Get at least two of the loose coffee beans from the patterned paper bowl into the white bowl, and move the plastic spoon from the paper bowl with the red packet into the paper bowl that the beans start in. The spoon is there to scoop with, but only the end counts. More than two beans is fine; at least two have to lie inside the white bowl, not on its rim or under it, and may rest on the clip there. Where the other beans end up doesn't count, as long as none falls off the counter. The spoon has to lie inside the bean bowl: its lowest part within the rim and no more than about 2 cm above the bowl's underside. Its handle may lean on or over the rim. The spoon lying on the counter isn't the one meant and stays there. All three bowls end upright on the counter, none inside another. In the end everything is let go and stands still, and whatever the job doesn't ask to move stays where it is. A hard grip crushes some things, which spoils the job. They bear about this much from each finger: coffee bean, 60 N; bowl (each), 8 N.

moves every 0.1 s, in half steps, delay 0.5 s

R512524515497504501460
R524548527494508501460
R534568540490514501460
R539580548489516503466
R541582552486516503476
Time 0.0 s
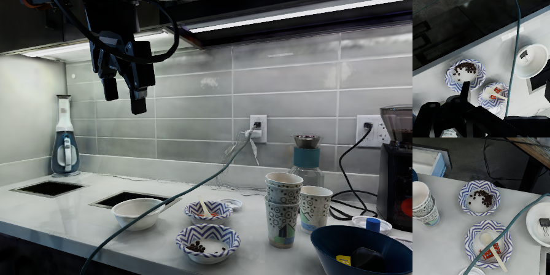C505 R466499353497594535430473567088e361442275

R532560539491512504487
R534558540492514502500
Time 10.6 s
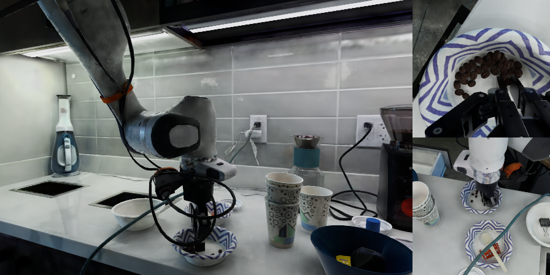C505 R494580390500600500477500597013e424442330

hold
R500494500
R500486500
R499466502
R496450502
R487432506
R478418510
R470420514
R466428516
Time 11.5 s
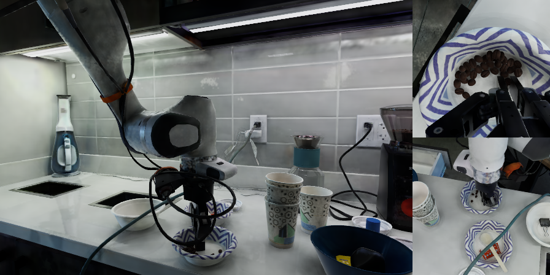C505 R495580390501600500477500597012e424442329

R474454512
R482476505
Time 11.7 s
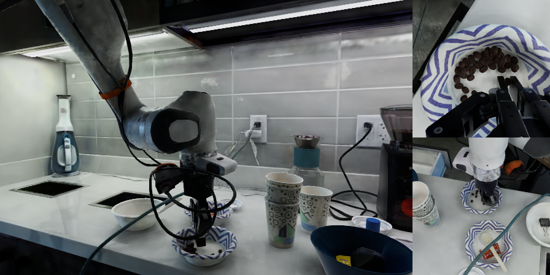C505 R495575391501600501477500597011e422440328

R488494500
R492502497
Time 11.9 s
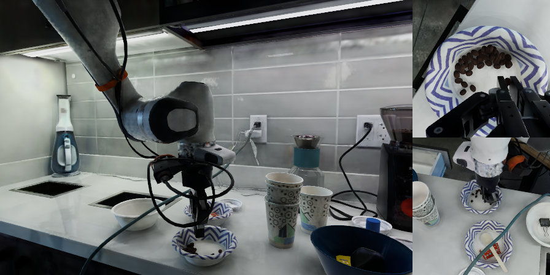C505 R494571392502600501477500597011e419439326

R492502497
R491502499
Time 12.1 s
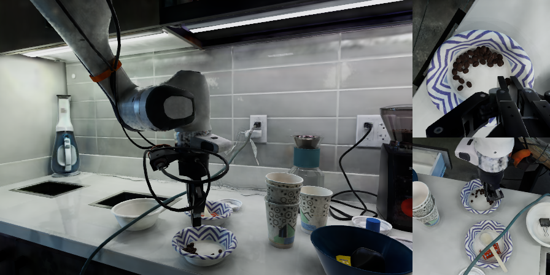C505 R492565393502600501477500597011e416437325

R494502501
hold
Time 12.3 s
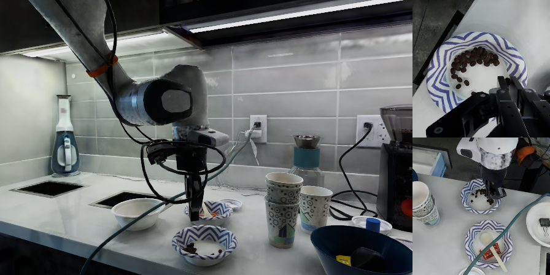C505 R491563394502600501477500597011e415436324

hold
hold
